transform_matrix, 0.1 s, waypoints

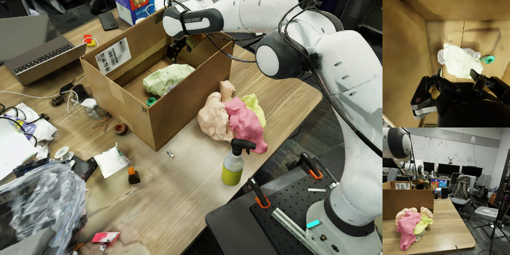R 789 120 161, 10 1 -100, -39 92 -3, 84. Camera -71 504 952, 53 -27 -81, -44 -90 0
matrix: -0.916 -0.390 0.095 0.789 -0.391 0.920 0.011 0.120 -0.092 -0.027 -0.995 0.161; gripper: 0.084

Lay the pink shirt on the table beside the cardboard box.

matrix: -0.915 -0.394 0.088 0.787 -0.395 0.919 0.013 0.119 -0.086 -0.023 -0.996 0.162
